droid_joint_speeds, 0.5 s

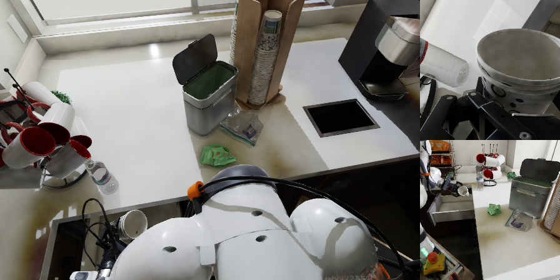R joints 38 30 7 -117 -75 104 20, 535 224 17, 57 -70 -42, -67 -10 -74, 77. Camera 183 229 789, 36 -47 -81, -81 -59 -1

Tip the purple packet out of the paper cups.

[-0.03, 0.01, 0.04, 0.01, -0.01, -0.02, 0.00, 0.13]
